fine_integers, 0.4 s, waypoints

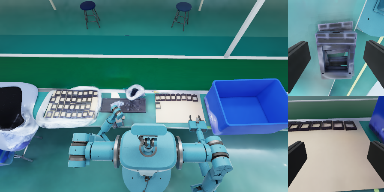R 385 -429 109, 93 -2 -36, -2 -100 -1, 72. L 349 259 43, 0 0 -100, -96 -29 0, 63. Camera -166 12 1403, 51 2 -86, 2 -100 -1
38509,-42888,10934,25895,-455,17752,7200,34945,25944,4330,25169,-18767,66,6305

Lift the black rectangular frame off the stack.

38509,-42889,10934,25898,-436,17778,7200,35003,25759,2471,25221,-18783,20,6261
